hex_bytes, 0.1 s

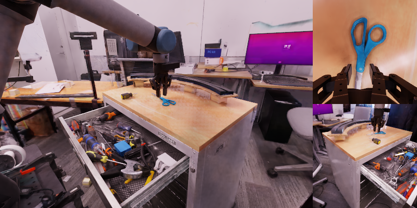R 19 259 749, 0 100 -1, -76 0 -65, 34. Camera 294, -1 39 92, 100 3 0

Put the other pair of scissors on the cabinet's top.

7D38A47CD7F77FD7E898E
